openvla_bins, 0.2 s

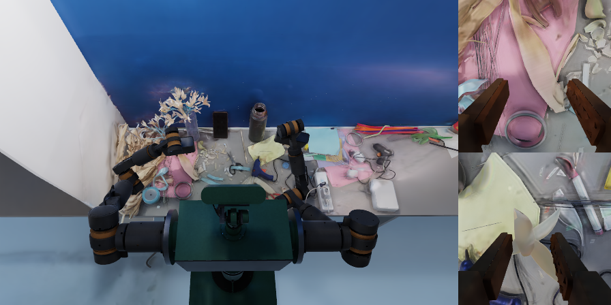R 286 -41 1342, 2 24 97, 97 23 -8, 25. L -227 6 1296, -3 31 95, 99 -14 8, 39. Camera 1266, -1 -49 -87

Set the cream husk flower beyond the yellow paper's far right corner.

128 128 127 128 128 128 74 128 128 128 128 128 128 143
